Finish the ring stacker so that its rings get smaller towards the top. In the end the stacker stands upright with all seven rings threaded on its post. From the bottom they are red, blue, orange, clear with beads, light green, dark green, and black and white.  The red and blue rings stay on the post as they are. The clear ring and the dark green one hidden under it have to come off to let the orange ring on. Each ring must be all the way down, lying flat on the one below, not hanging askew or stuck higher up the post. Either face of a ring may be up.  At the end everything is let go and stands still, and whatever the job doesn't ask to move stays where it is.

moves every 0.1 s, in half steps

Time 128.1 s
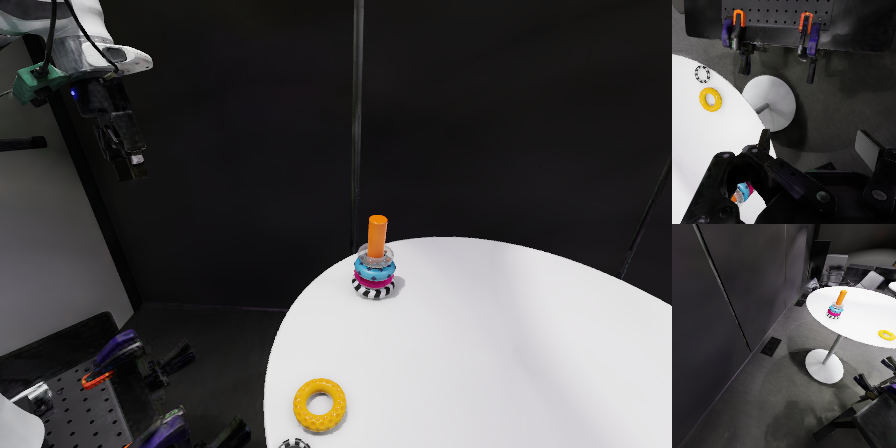C528 R413551387518596479428528564088e357456292

R521508507496488507500
R542518514489474515500
R568528522485466520500
R589534535482464522500
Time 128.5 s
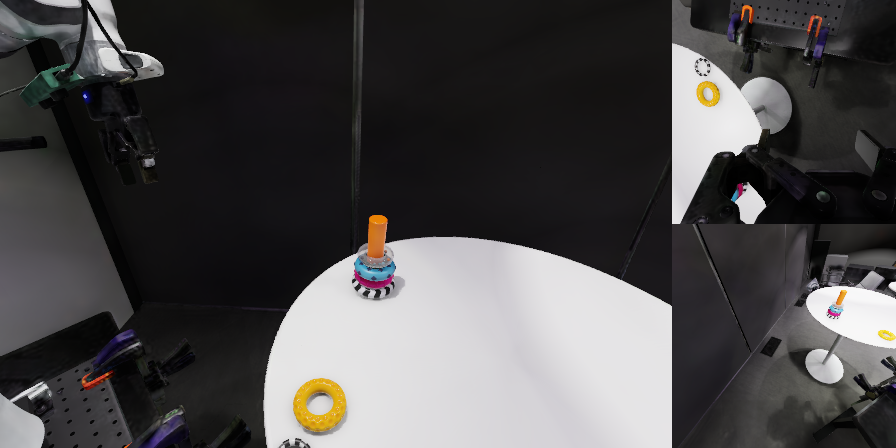C528 R417554386516596476420526554088e361455296

R588532539486468518500
R591536544484470518500
R590536546484470516500
R592534547485470514500
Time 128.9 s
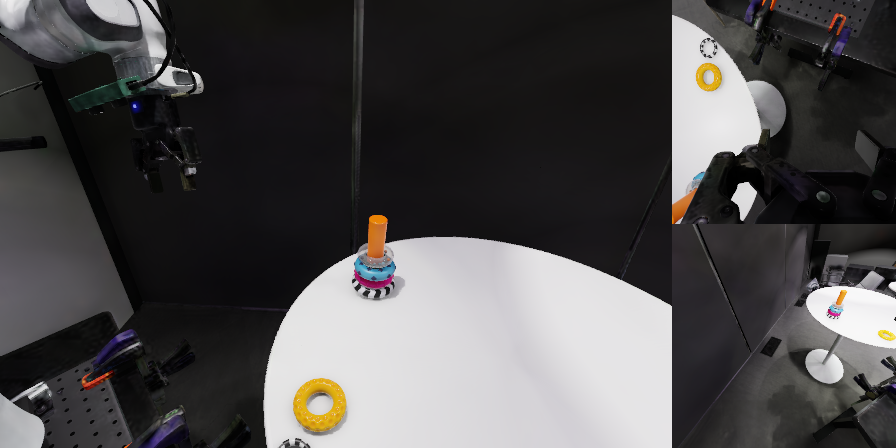C528 R428559390511595470411523540088e372452308

R596534548485468514500
R598536547483468513500
R596534546483468513500
R597536544481470513500
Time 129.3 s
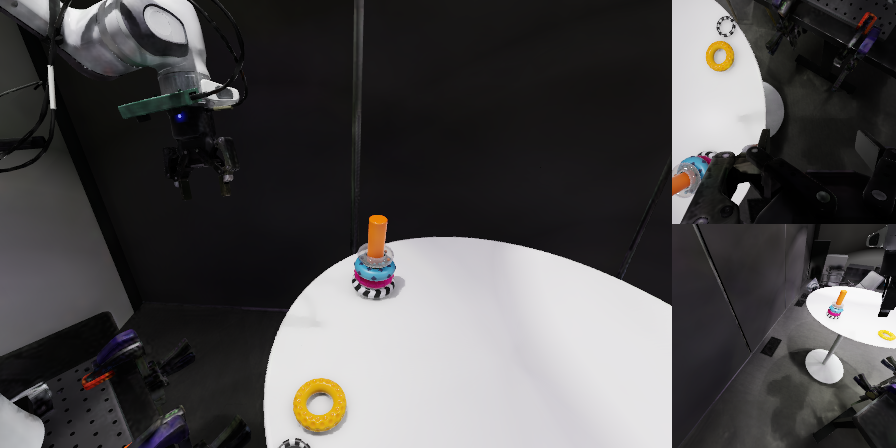C528 R441564395511593465405520524088e385452320

R598534542479470512500
R597532538480470510500
R597530538478470510500
R598530536476470509500
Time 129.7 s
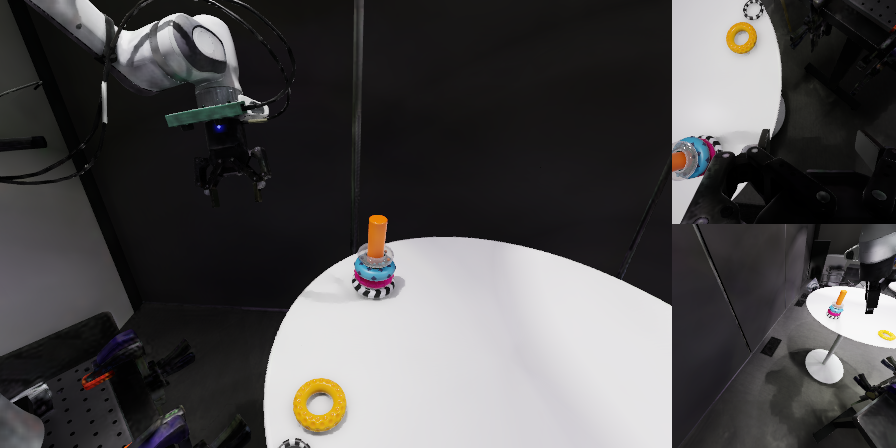C528 R454570399513590458402517507088e397456331

R596528535476472509500
R598530536476470509500
R600532537475470506500
R596530534475472505500
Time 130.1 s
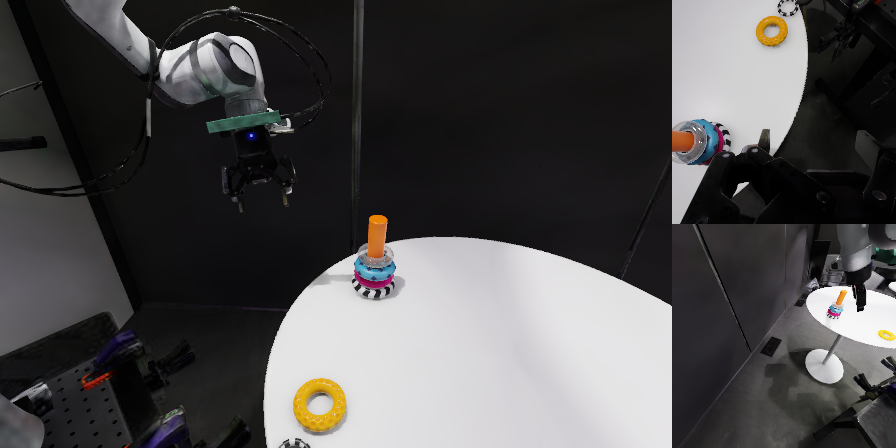C528 R466576403517586451401514490088e407462340

R596530534475472505500
R598530536475470505500
R596528535476472503500
R597528538475470500500
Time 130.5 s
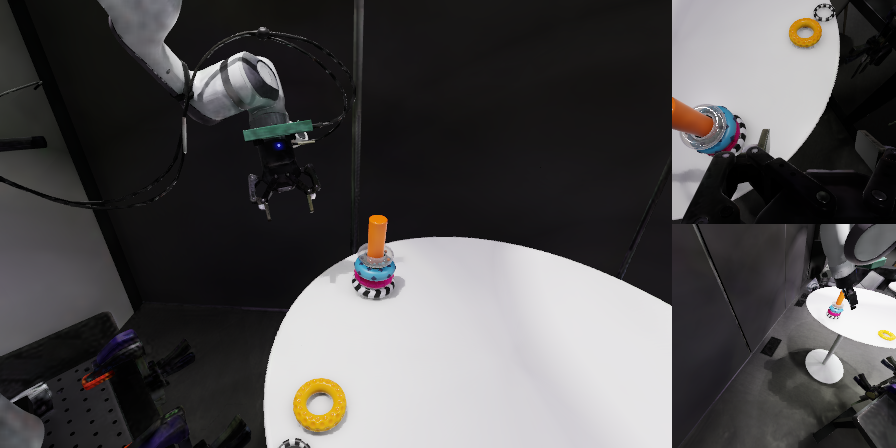C528 R479581407523581446404510475088e416470348

R597530538473470500500
R593528537475472498500
R595530537473472498500
R597530538474470496500
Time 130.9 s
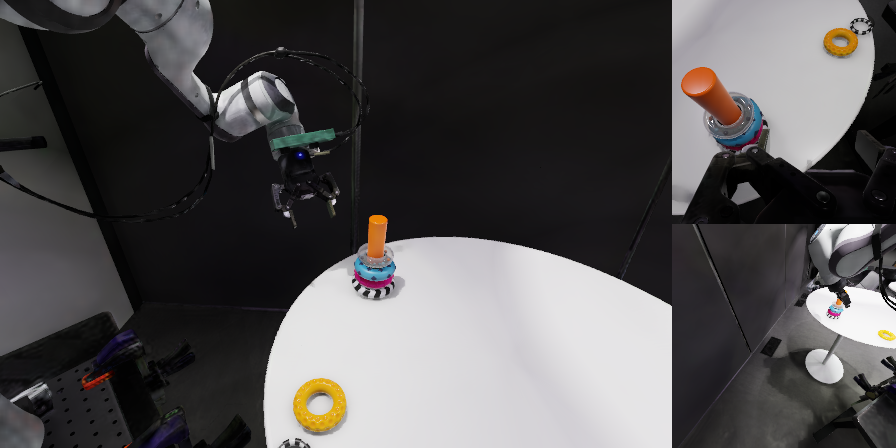C528 R492587411532574441409507459088e422480356

R596528535475472494500
R592526534477472494500
R584522532477474493500
R577516529479476493500
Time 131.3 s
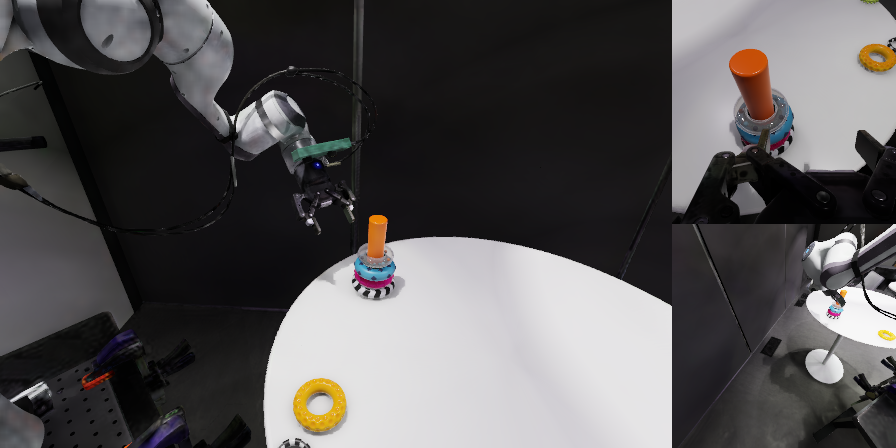C528 R504592415542568439416504446088e425489362

R565512525481480494500
R546504519487486496500
R541500517487488494500
R536496514487488494500
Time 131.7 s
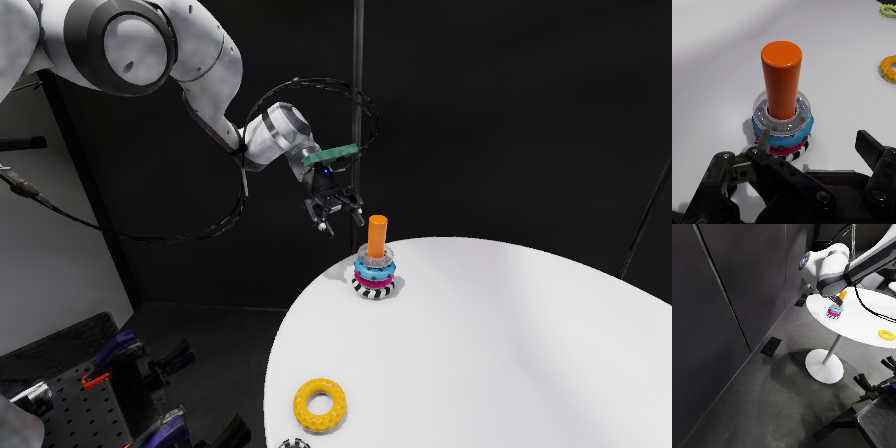C528 R510595417548563439420502439088e427495365

R534494513488486492500
R532496511490488492500
R530498510489488494500
R530498512491488495500
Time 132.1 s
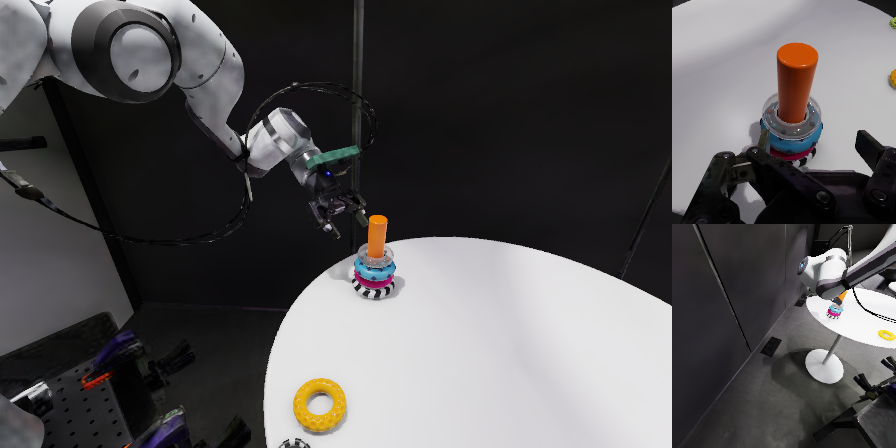C528 R513596417552559439424500435088e427497367

R532500512491488495500
R527500513494488494500
R523498512496492494500
R517496512497494495500
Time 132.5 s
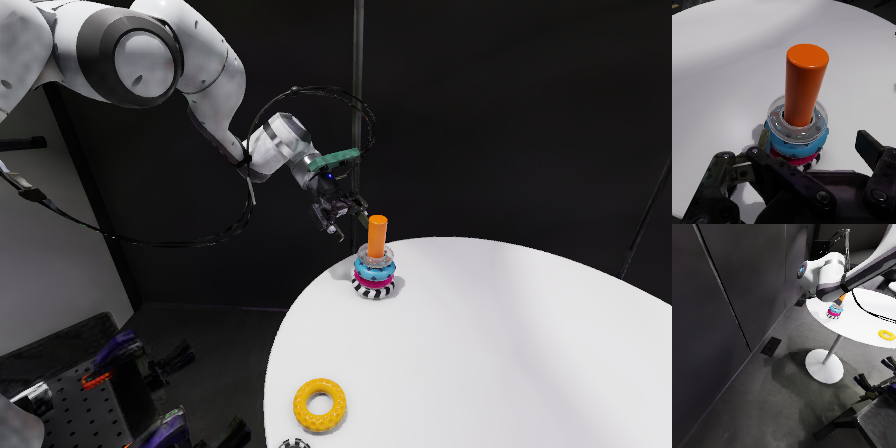C528 R515597417555557439426499433088e427499367

R517494514499494497500
R515492513
R515492511
R511496510
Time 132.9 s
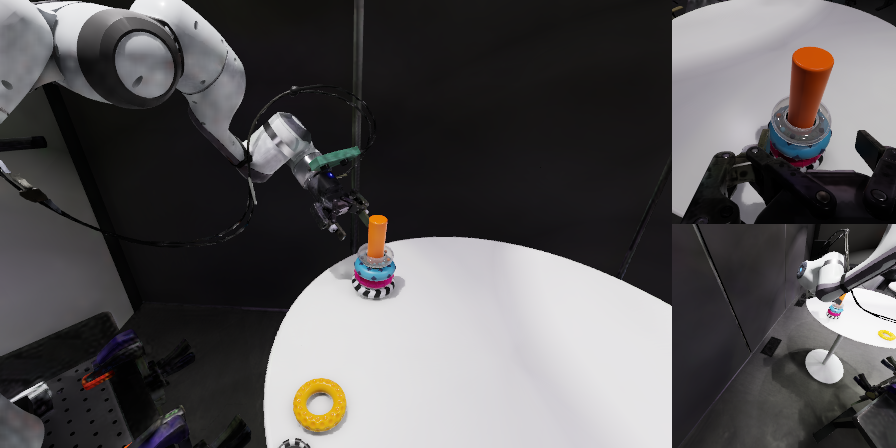C528 R516596418556556439427499432088e427499368

R508500507
R505502504
hold
hold
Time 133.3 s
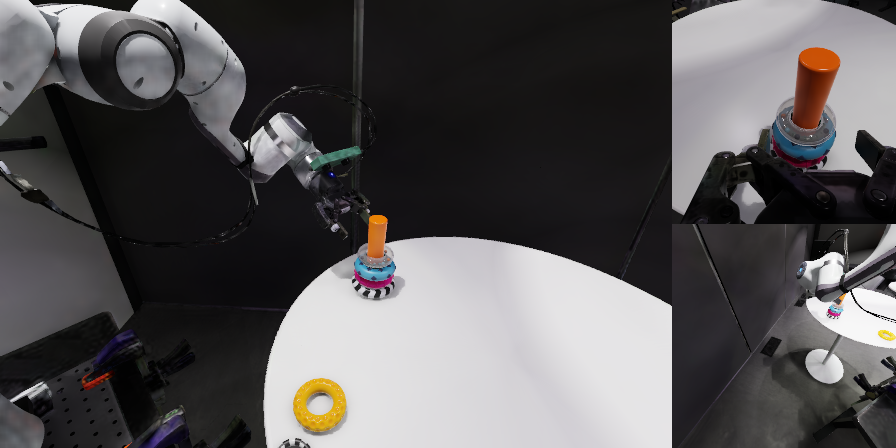C528 R517596419557556440428499431088e427500368

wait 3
R498506499
R499512497
R497520497
R497524497
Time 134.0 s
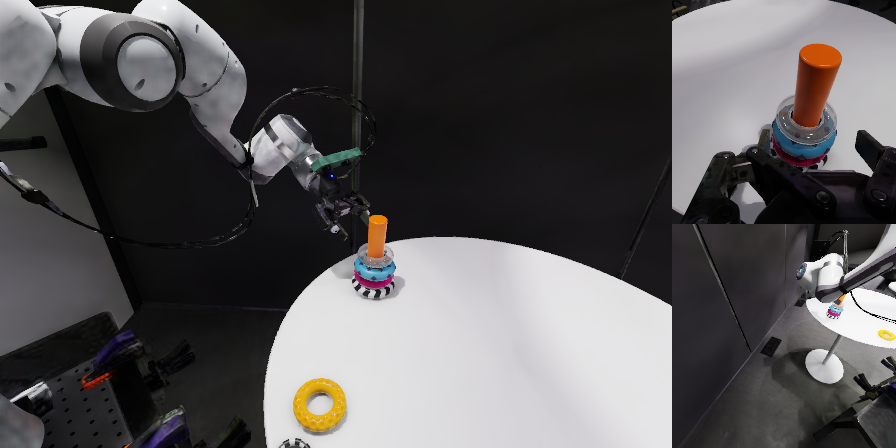C528 R517597419557556440428499431088e427500368

R505526491
R511524485
R518524478
R521524475
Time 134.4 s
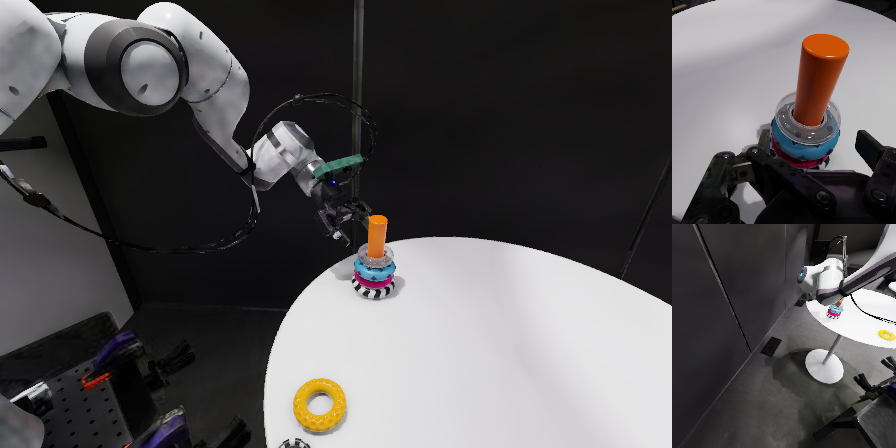C528 R518601417557555440428498430088e427502369

R521524473
R519524473
R514518477
R511518478
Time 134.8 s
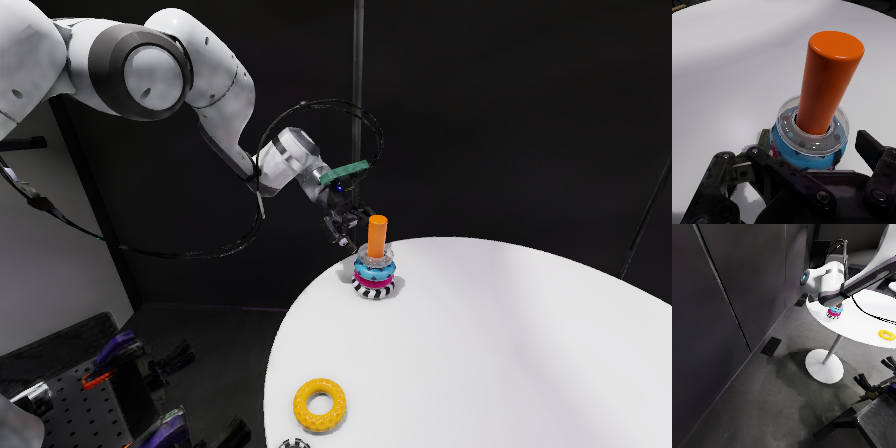C528 R522603414558555440428498430088e429503368

R508516482
R506516481
R506514483
R506514481
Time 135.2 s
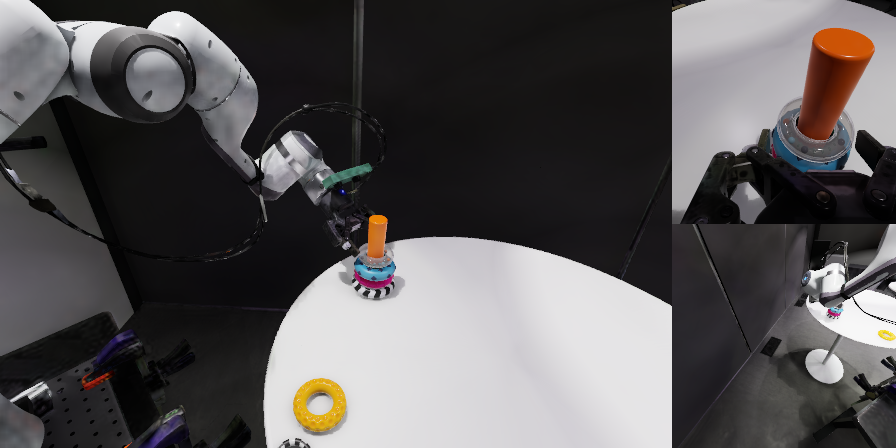C528 R523605413558555440429498430088e430504368

R506514481
R504514480
R501512484
R498510487
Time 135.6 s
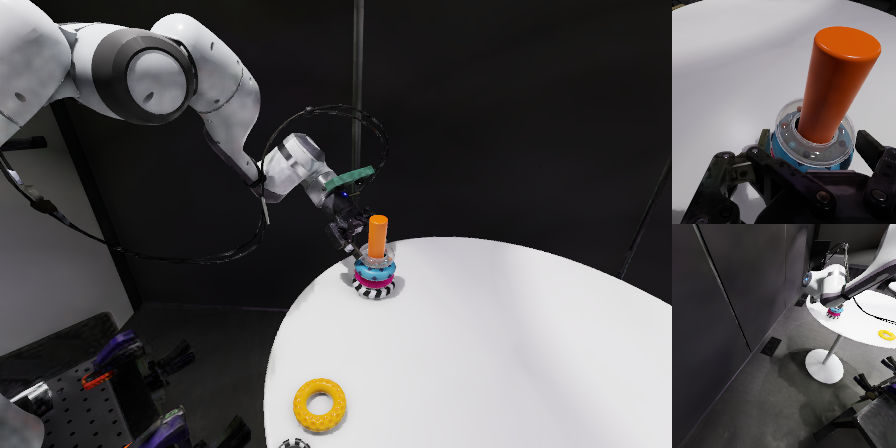C528 R525606412557555440428498430088e430504367

R497508489
R497508489
R497508489
R495506490
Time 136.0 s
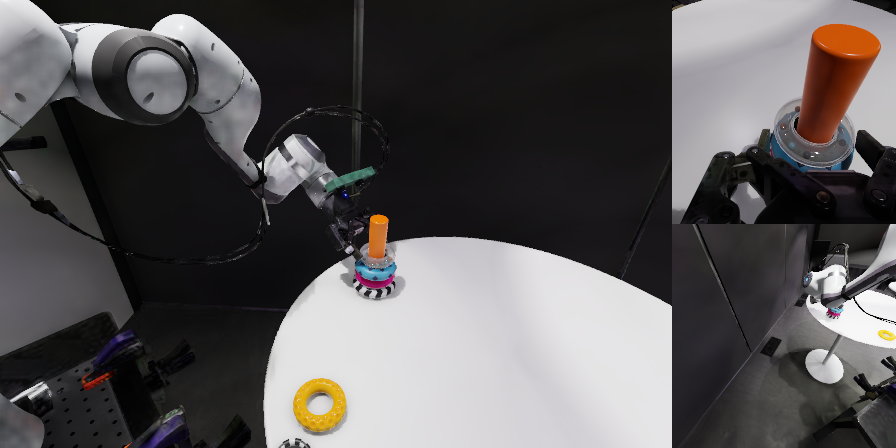C528 R525607411557555440428499430088e431504367

R494504492
R493500496
R494494498
R494492500
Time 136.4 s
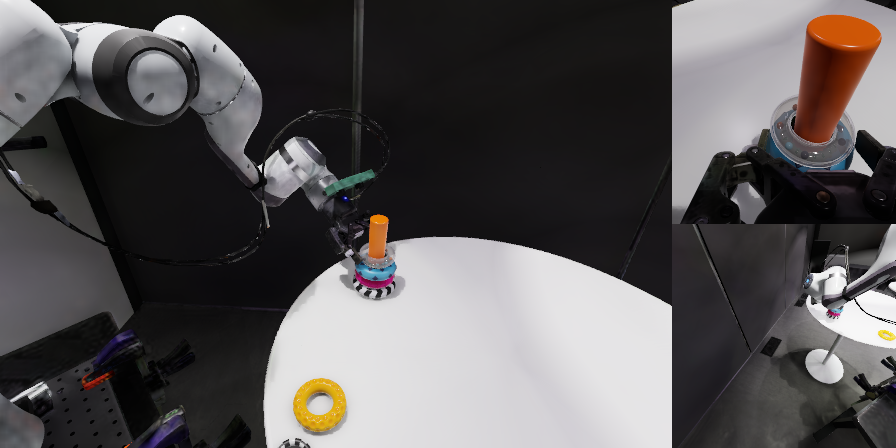C528 R525608410557556440428500431088e431504367

R496490501
R496492499
R499494497
R499496496
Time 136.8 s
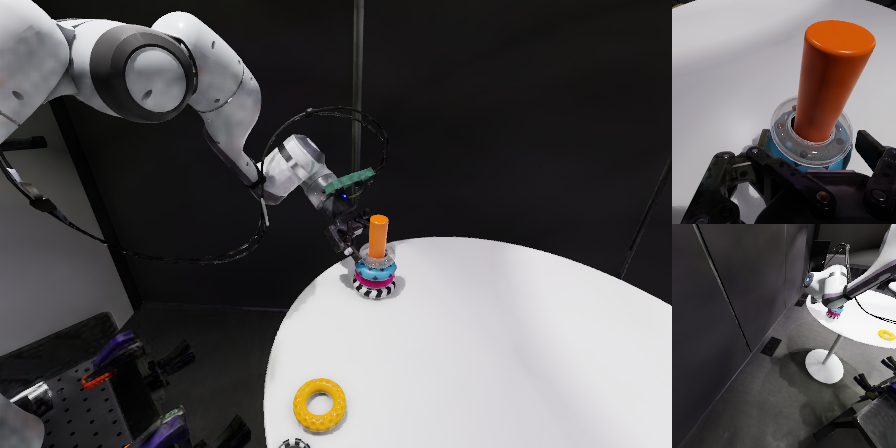C528 R524607411557556440428500431088e431503367

hold
hold
hold
hold
hold
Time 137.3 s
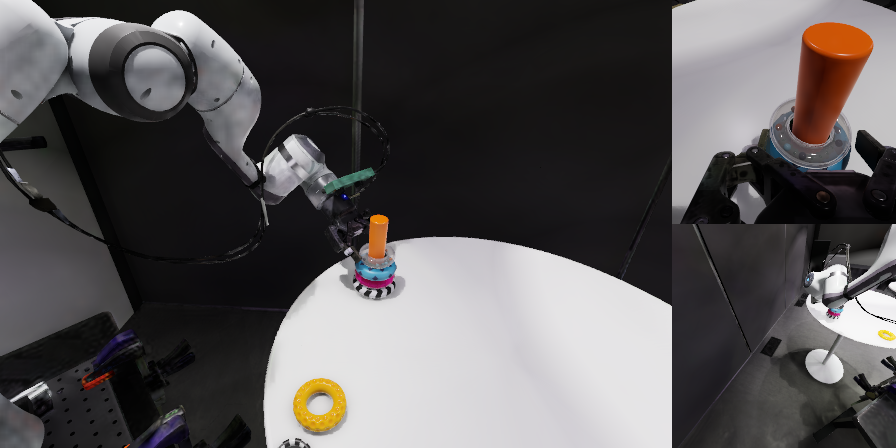C528 R524607410557556440428500431088e431503366

R499500502500500500474
R499500502500500500474
R500500500500500500477
R500500500500500500479
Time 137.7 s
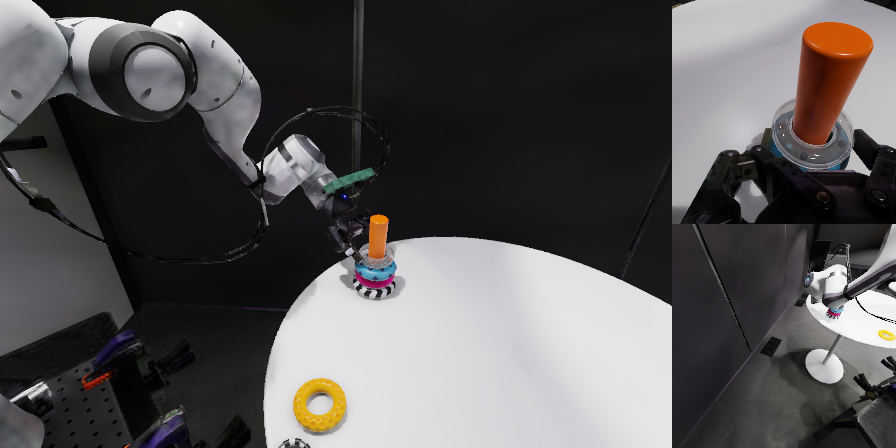C528 R524607410557556440428500431083e431503366

R500500500500500500479
R500500500500500500479
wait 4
R497488497
R494474494
R492444493
R492418493
R492398491
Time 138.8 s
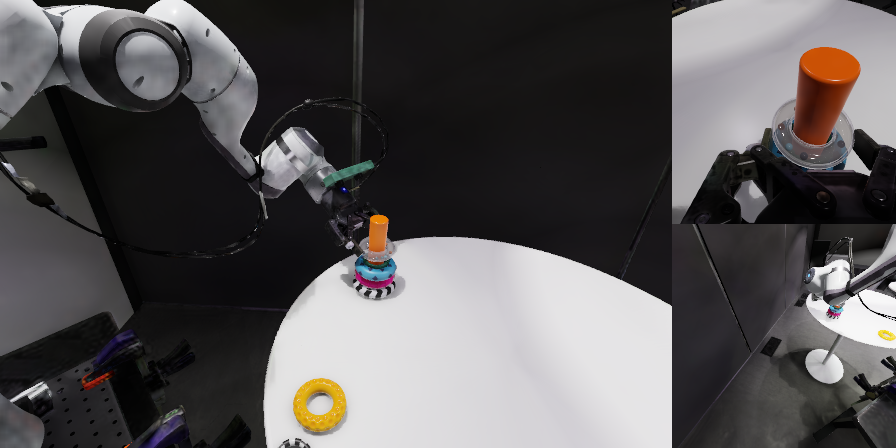C528 R525601411558556441428501430083e430499365

R491388489
R488388486
R486394485496502505490
R489414490496504505490
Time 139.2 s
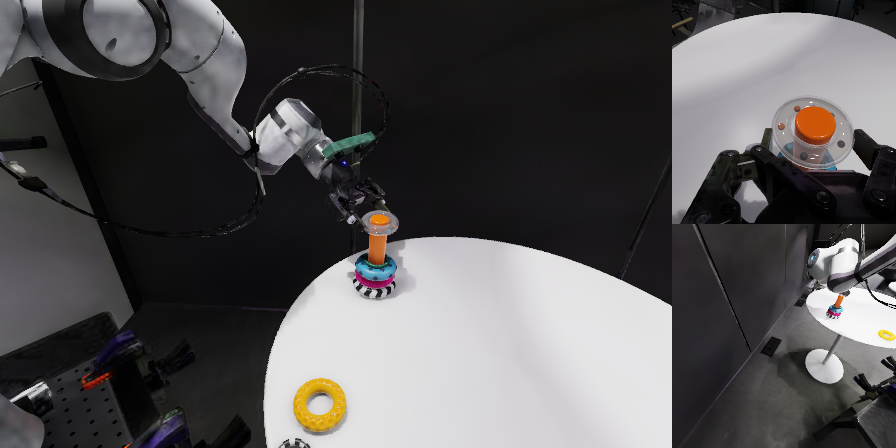C528 R525584411560555441429502430083e427491362

R492432493498504506490
R491462495498504508490
R490484492498504508490
R490498492498504508490
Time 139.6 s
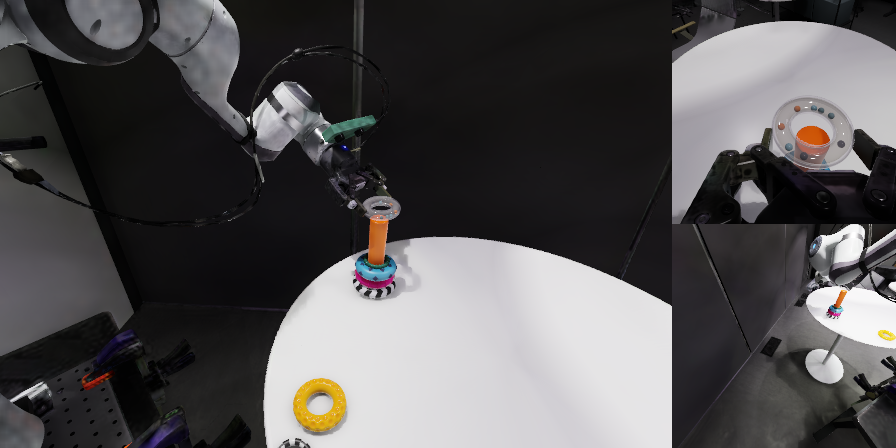C528 R526577411560555441429502430083e426487360

R490504492498504508490
R490504492498504508490
R489502494498504506490
R492502498498504506490
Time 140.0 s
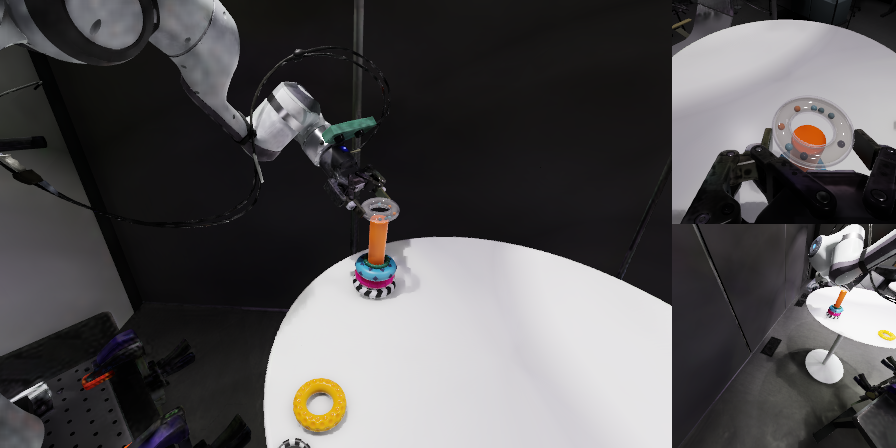C528 R525577410558555440428500430083e426487360

R496500499
hold
R503496503
R504496506
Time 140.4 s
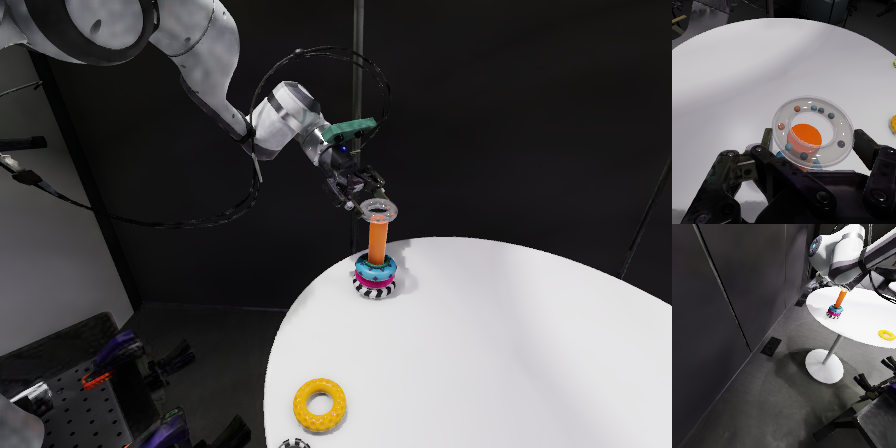C528 R524577409557556440428499431083e426487360

R504498506
R503500503
R501504503
R501504503
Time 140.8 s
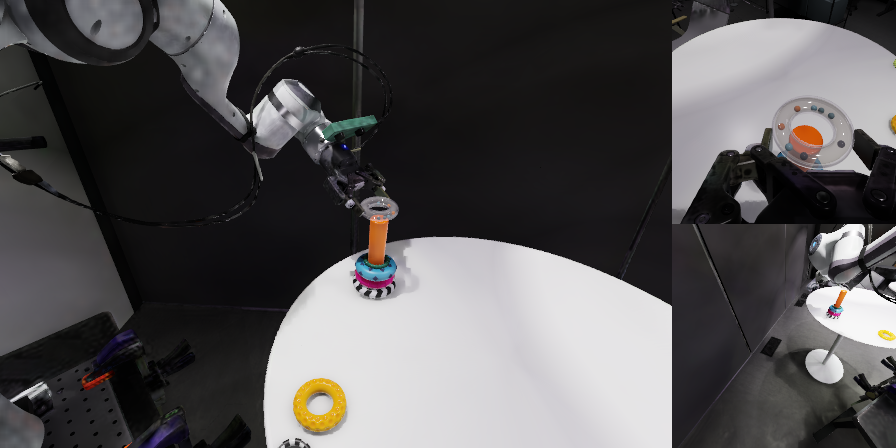C528 R524577410557556440428499431083e426487360

R501506503
R501506503
R502504501
R502504501
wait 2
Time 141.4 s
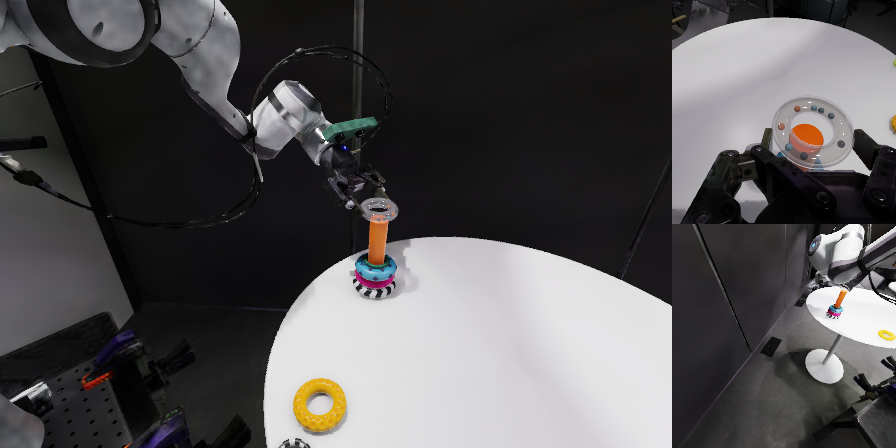C528 R524577410557556440427499431083e426488360

hold
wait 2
R485492480501496498490
R471486461501492498490
R453480438501490498490
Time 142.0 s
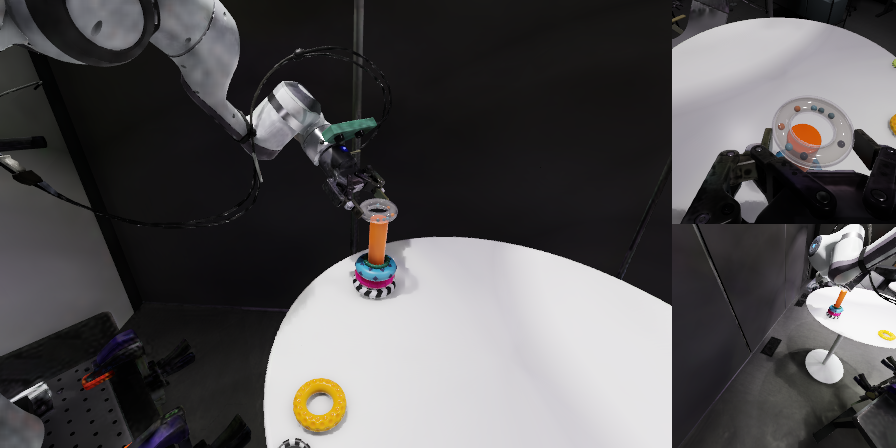C528 R523577408556556439428498431083e425486359

R438474419503488499490
R436470414503486497490
R431478408506484496490
R428490405506484496490
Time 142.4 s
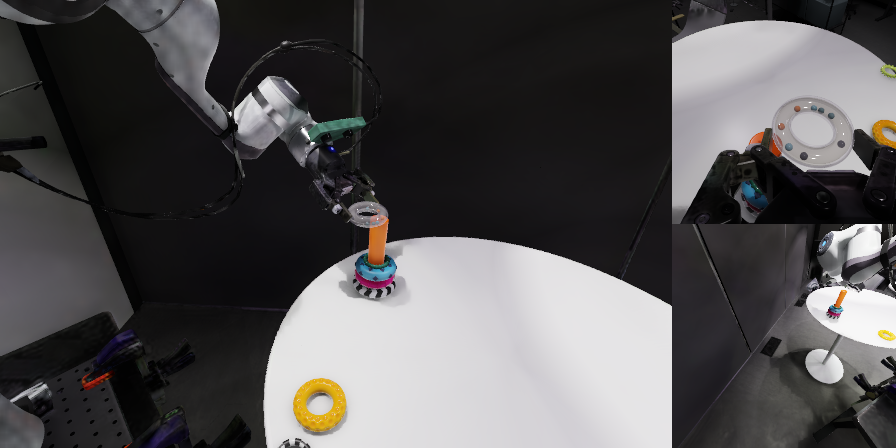C528 R516575399558555440429497429083e421477353

R425502402506484496490
R439504421505486497490
R450528435505486497490
R459552447507486498490
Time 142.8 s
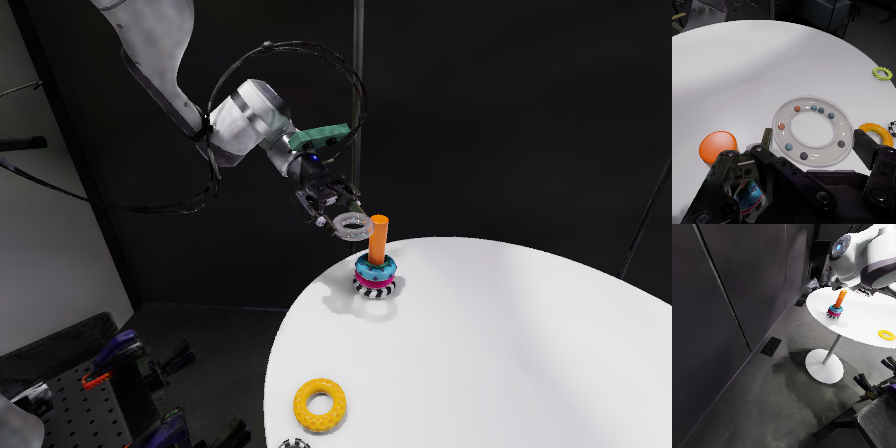C528 R509577389560555442432497427083e416469347

R463574452508484496490
R471562461506486496490
R480568470505488497490
R487576483507488498490
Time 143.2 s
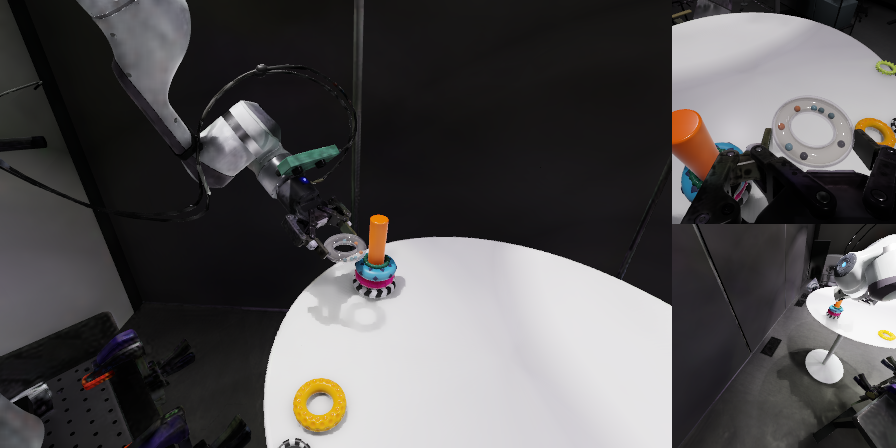C528 R505586385562555444434497424083e416469347

R493592489507488498490
R497580491507488498490
R498588493504490499490
R501590496506488500490
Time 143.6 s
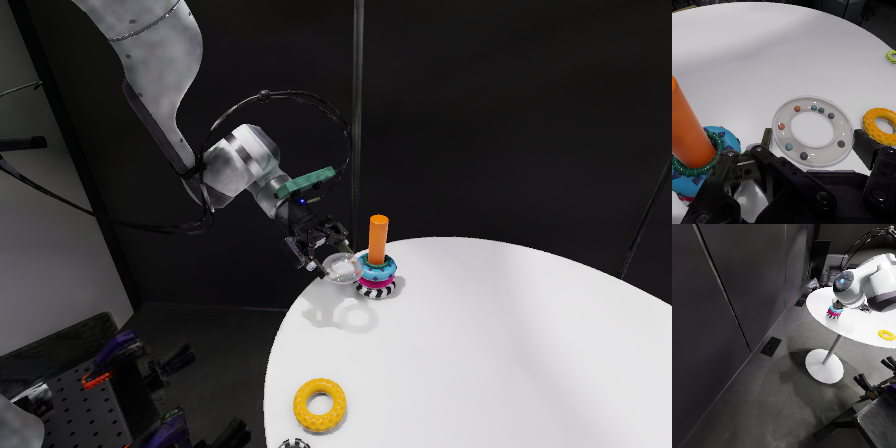C528 R504598384564555446437497422083e420473350

R503598499506488500490
R504580501506490500490
R506584502506490500490
R506582506507488498490
